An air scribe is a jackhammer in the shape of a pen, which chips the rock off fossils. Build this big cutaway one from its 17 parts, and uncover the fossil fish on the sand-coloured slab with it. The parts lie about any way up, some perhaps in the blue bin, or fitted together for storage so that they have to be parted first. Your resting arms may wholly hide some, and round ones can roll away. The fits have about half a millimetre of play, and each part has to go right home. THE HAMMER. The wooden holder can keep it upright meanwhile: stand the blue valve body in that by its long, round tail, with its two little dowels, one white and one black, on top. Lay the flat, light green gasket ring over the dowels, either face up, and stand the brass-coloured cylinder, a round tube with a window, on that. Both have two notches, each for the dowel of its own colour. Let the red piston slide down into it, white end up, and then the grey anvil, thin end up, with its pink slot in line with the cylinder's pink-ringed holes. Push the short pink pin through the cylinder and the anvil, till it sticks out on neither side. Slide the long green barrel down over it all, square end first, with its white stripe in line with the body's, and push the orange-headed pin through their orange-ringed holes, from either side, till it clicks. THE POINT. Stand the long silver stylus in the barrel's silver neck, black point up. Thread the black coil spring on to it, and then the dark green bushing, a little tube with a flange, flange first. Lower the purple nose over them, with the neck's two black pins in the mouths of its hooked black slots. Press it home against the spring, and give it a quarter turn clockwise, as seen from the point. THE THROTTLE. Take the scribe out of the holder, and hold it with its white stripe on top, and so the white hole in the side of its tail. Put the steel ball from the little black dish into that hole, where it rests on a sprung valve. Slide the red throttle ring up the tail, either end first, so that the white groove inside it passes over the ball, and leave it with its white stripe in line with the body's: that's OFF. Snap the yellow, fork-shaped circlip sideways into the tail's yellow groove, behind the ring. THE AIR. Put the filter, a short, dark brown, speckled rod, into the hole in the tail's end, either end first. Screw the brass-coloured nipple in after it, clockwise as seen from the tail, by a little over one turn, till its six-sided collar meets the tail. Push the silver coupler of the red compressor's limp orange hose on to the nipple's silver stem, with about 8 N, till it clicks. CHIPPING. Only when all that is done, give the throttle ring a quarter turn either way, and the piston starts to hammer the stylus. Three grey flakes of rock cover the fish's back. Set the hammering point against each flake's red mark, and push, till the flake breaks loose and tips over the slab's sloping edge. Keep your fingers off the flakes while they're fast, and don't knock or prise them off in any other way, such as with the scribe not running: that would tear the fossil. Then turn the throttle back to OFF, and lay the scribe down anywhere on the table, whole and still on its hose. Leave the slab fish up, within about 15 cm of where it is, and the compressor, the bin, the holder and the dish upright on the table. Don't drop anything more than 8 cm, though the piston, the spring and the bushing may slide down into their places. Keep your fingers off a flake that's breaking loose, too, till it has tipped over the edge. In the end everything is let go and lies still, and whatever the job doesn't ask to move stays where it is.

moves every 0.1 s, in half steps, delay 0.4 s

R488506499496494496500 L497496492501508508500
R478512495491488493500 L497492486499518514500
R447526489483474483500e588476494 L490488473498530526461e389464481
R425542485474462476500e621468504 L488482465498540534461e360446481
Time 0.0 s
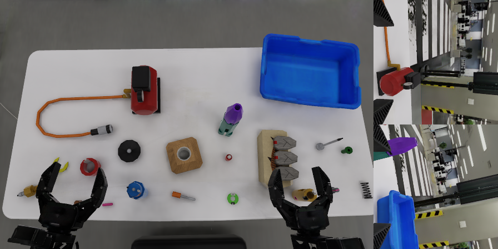C575 R564663272492502600598519507104e562638128 L431659273514516598599497487104e437639126

R417548481470458476500 L487480457497548540467
R421548483472462478500 L487478455495550542484
R417556483472458476500 L485476455493550543500
R413564486472456474500 L487474457493552541500
R415564490474458474500 L487474461491550539500
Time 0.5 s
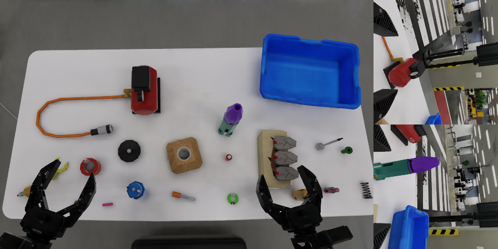C575 R553671270473519594596509526104e577635129 L431655267535522591591516462076e418632124

R419564489474460476500 L488478465490544537500
R419572489474460476500 L496478464488548535500
R419580489474458474500 L499478462484552535500
R439560494481468481500 L502480470482554533500
R462536501489480489500 L510486475482556529500
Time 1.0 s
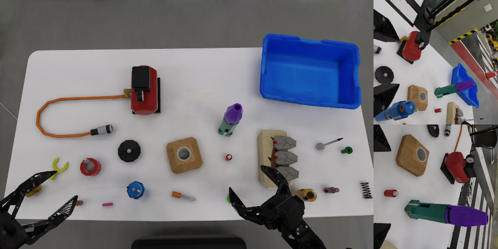C575 R532689265450552570581500558104e593635143 L429649255561545565553538424067e394617129

R484518501496492494500 L521496489482558527500
R496504502 L528506496480560525500
L532518502481556519500
L533526510483548515500
L535538516485544513500
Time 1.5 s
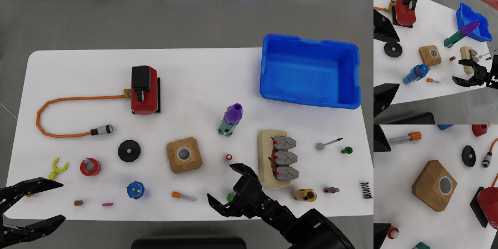C575 R517704262445571544563501578104e595640165 L431646246566573518492530405067e375600152

L538544522489544513500
L542562529489548515500
L549576537489552517500
L551580541493550518500
L551578543495546516500
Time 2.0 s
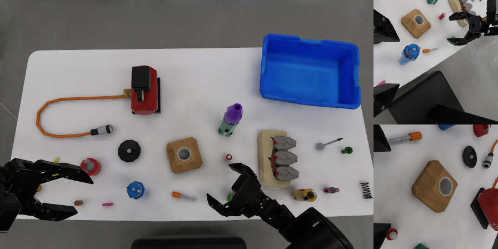C575 R517704262445571544563500578104e595641165 L441651249556581483451516414067e370579187

L538562534497534512500
L530550526499524510500
L513526513500512506500
L506508504
hold
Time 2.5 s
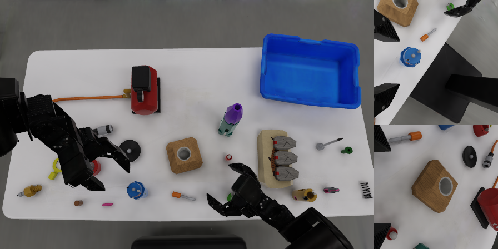C575 R517705262445571544563500578104e595641165 L453668259531586459418503443067e392570228

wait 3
L502512494
L505522488
L512540475
L514552471
L508538475
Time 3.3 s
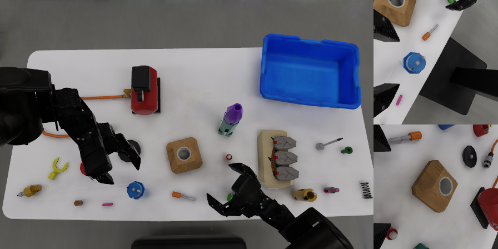C575 R517705262445571544563500578104e595641165 L456673261525587457414500450067e401575235

L509530479
L509530483
L509530479
L505522486
L505518488498500500500
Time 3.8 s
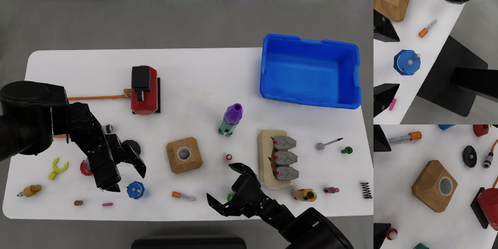C575 R517705262445571544563500578104e595641165 L458681257525587457414500450067e401578235

L505518490
L503516492
L504514494
L503514492
L501514492
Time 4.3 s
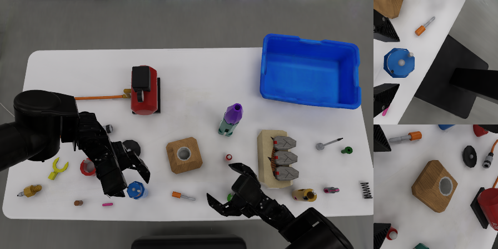C575 R517705262445571544563500578104e595641165 L460687253525586456414500450067e402580236

L501512492
L502508496498500500468
L500504498498500500468
L500502498500500500476
L502500498500500500489
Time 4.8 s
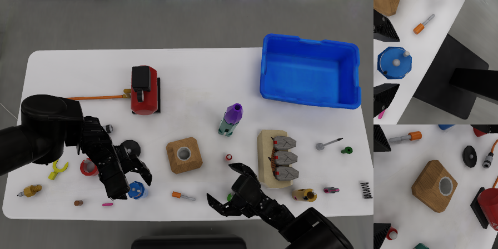C575 R517705262445571544563500578104e595641165 L461690252525586456414500449067e402582236

L502500500500500500489
L500500500500500500489
hold
hold
hold
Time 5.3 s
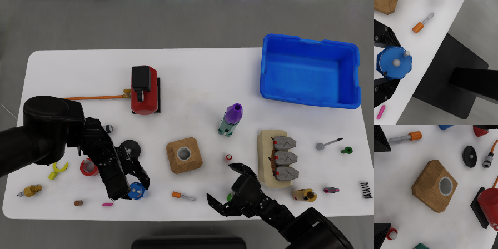C575 R517705262445571544563500578104e595641165 L461691251525586456414499450046e403582236

hold
L500494500
L500486500
L502470504500496500490
L507458508500490500490
L517456517500468500490
L528458524500448500490
L532464526502438500490
L536468528502434500490
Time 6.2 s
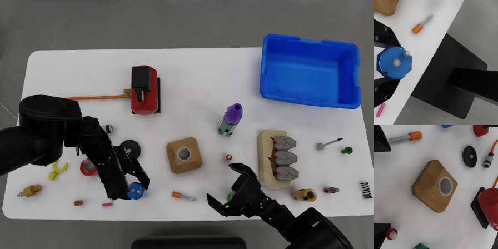C575 R517705262445571544563500578104e595641165 L461686252526586457416499446046e400579234

L536472524500436498490
L536476524500440498490
L536478528500438500490
L538478530500434500490
L540480527502434498490
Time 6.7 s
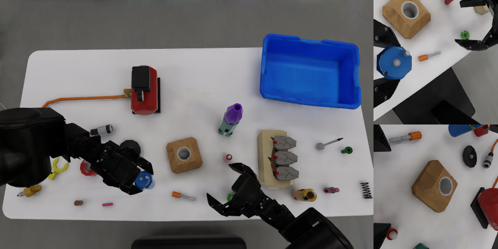C575 R517705262445571544563500578104e595641165 L468680259544587476453499412046e392572228

L540484527502434498490
L538488524500436500490
L538492522498442500490
L540494523500440498490
L538500526500434498490
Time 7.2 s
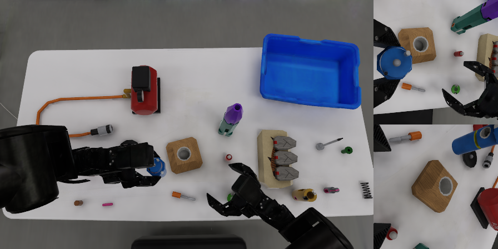C575 R517705262445571544563500578104e595641165 L477676267549587507515500401046e390570225

L542504523498432498490
L542506525498432498490
L540508523500438498490
L535510520500442498490
L529510514500456498490
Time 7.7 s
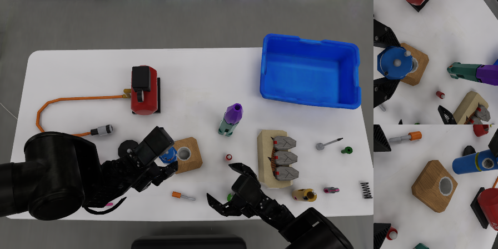C575 R517705262445571544563500578104e595641165 L484675275535587535570501428046e395575230

L525508510500468498490
L514504505500484498490
L510500499
L502498502
L502496504
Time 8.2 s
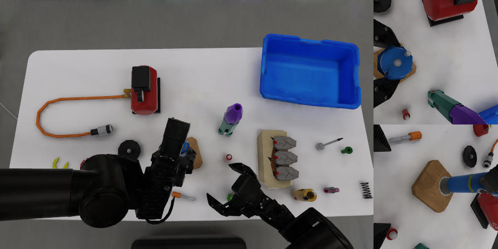C575 R517705262445571544563500578104e595641165 L491677281513587548596501472046e406585238

L502496504
hold
hold
hold
L502502498
L502506496
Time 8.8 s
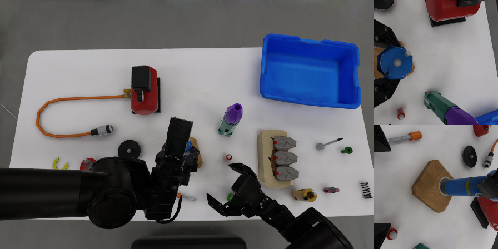C575 R517705262445571544563500578104e595641165 L493677282512587549597500476046e408587239

L502510494498500500490
L501514492
L500514494
L500512496
L500510500
L502512500
L502510500
L502508498
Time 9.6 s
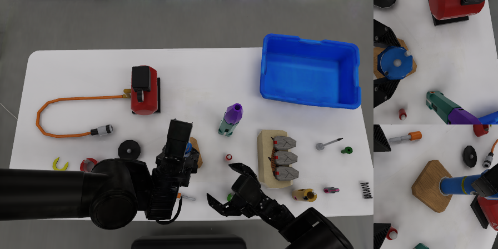C575 R517705262445571544563500578104e595641165 L493680281512587548597499476046e408588239

L502504498
hold
hold
hold
L502510498
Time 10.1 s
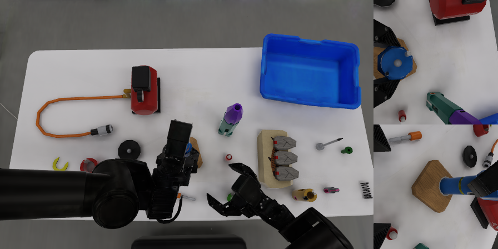C575 R517705262445571544563500578104e595641165 L493681281512587548597500477046e409589239

L500516498
L498522498
L500522500
L500520498
L498518498
L498512498
L500512498
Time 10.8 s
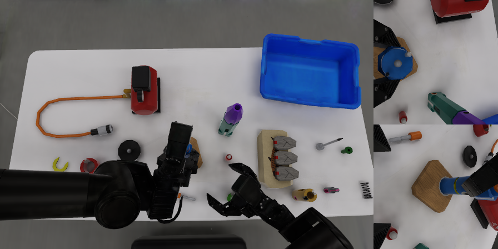C575 R517705262445571544563500578104e595641165 L493685281512587548597500476045e409591239

L500514500
L500512498
L500508498
L500506500
L500504500
